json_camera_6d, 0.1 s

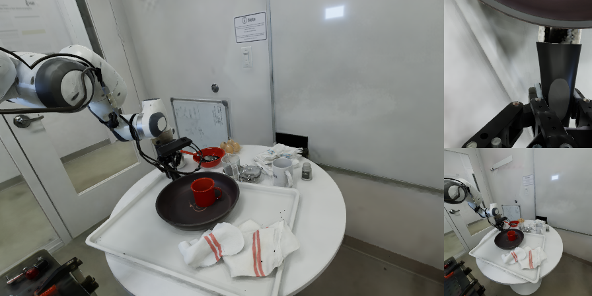R -223 118 1042, 15 89 43, -76 38 -53, 28. Camera 584, -15 -89 -43
{"arm": {"position": [-0.223, 0.118, 1.042], "rotation": [0.632, 0.248, -0.734, -0.760, 0.379, -0.527], "gripper": 0.028}}

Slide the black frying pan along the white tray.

{"arm": {"position": [-0.222, 0.124, 1.044], "rotation": [0.625, 0.251, -0.739, -0.767, 0.378, -0.519], "gripper": 0.006}}
